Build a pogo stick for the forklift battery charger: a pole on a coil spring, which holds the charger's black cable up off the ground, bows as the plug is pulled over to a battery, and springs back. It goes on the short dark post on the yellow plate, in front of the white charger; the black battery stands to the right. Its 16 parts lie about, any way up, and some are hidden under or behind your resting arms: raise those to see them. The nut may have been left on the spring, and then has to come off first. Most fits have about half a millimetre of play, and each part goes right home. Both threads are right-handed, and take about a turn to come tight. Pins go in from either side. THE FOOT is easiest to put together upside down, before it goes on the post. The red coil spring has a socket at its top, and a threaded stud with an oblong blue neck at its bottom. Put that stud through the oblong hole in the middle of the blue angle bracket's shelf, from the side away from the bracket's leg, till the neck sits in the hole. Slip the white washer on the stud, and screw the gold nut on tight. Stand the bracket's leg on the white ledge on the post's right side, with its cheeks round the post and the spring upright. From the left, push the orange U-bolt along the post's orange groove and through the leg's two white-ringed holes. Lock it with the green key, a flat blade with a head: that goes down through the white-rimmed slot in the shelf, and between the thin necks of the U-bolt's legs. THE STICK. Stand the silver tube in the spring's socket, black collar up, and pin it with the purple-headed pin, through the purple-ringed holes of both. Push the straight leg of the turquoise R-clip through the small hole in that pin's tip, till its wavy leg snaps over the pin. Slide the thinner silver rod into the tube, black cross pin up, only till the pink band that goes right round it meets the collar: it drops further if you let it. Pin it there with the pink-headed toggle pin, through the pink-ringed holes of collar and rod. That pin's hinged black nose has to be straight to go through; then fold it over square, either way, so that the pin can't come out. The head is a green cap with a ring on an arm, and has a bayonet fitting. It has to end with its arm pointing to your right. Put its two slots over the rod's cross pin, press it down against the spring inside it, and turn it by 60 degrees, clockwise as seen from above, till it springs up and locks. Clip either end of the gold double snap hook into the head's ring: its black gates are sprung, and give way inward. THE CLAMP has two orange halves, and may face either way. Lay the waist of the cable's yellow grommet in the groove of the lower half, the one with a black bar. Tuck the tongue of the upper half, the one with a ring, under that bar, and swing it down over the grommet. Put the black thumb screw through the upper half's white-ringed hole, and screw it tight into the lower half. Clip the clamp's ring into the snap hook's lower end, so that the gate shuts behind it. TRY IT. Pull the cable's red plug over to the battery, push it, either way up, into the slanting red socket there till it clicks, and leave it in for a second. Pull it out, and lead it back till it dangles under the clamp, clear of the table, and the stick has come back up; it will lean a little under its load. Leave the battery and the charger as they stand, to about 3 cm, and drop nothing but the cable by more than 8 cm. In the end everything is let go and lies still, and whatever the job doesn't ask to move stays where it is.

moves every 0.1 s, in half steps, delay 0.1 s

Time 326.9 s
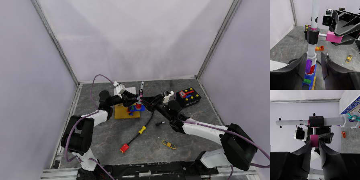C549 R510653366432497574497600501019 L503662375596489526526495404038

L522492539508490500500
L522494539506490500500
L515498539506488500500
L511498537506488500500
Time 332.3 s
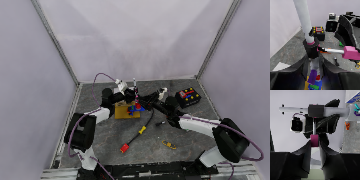C549 R503653365420496560494600499019 L505661383593488535535498406026

R532500580503534495490 L511502487498506501500
R532500580503534495490 L511502487498506501500
R532500580503534495490 L511502487
R532500580503534495490 L511502487
R532500580503534495490 L511502487
R532500580503534495490 L511502487
R532500580503534495490 L511502487
R532500580503534495490 L511502487
R532500580503534495490 L511502488
R500500500500500500490 L500500500500500500500
hold
R504502505
R509502518501510498490 L498500507
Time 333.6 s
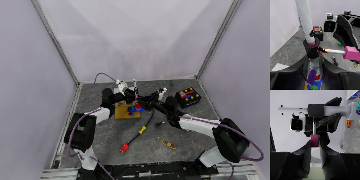C549 R503652364418496557493600498019 L505661381594489531532499405026

R509504524501512498490 L495498512499492498500
R510504526503514497490 L493498512499492498500
R510504526503514497490 L494498514499492498500
R510504526503514497490 L494498514499492498500
R512504526503518497490 L493498512499492498500
R514504525503520497490 L493498512499492498500
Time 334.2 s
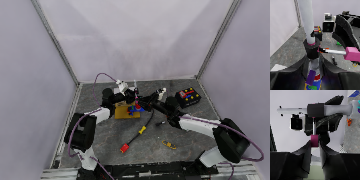C549 R503652363417496556493600497019 L506661381595489531531498405026

R515504525503524495490 L493498510500494500500
R519504524501524496490 L492498509
R523504522501526496490 L492498507
R526504524501526496490 L493498506
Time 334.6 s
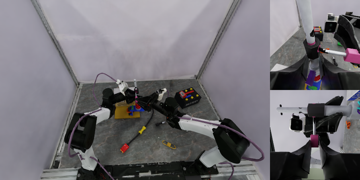C549 R502652364420496559493600498019 L506661381594488532532498405026

R528506523501526496490 L493498506
R528506523499526496490 L492498507
R529506521499526496490 L492498507
R528506519499526496490 L493498506
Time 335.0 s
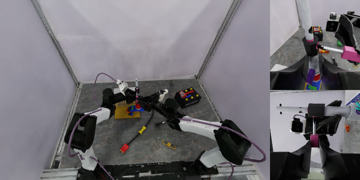C549 R503652365424496564494600499019 L506661381594489532532498405026

R528508519498526494490 L493498506
R526506519498524494490 L493498506
R526506519498524494490 L493498506
R528506519499524496490 L495498506
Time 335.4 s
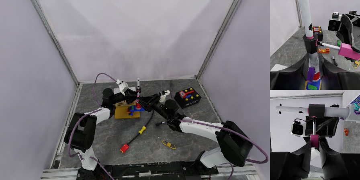C549 R505653366429497571495600500019 L506661381594489532532498405026

R525506516501520496490 L497498503
R523506514501516496490 L497498503
R520506513499512496490 L497498503
R520506511499512496490 L499498502
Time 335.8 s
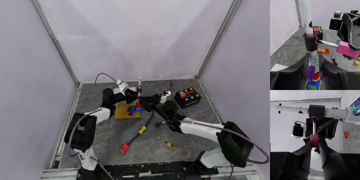C549 R506653366433497574495600500019 L506662381594489532532498405026

R520506511499510496490 L499496502
R515506508499508498490 L499496502
R510504505 L498496501
R505504503 L500496500
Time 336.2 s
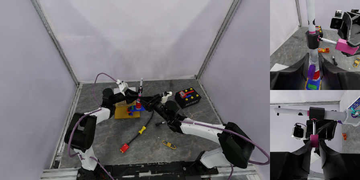C549 R507653367436497576496600500019 L506662381594489532532497405026

R502504501 L500496500
R501504502 L500496500
R501504502 L500496500
L500496500
L500496500
L500496500
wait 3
R500502500499496498490 L500498500502500499506
R497502497499492498490 L500498500502500499506
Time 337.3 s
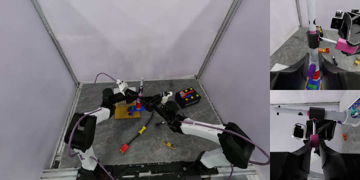C549 R507653367436497577496600500019 L506662381594489532532498405026

R496502495499488498490 L501498498502500499505
R494502493499486498490 L502498493
R491502492499484498490 L503498489
R488502489499484498490 L506498486
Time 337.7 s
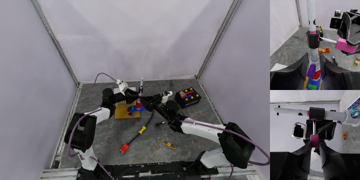C549 R508653367434497575496600500019 L506661381594489532532498405031

R488502489499482498490 L506502484
R487502489498482499490 L504508484
R486502487498482499490 L504514486
R484502488498480501490 L505520488
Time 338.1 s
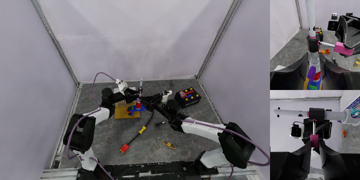C549 R508653366431497572496600500019 L506659381594488532532500405031

R484502488498484501490 L505524490494498500500
R485500492498486501490 L505526490494498500500
R485502492498490501490 L505526490492498500500
R486500494498490501490 L506522492492500500500
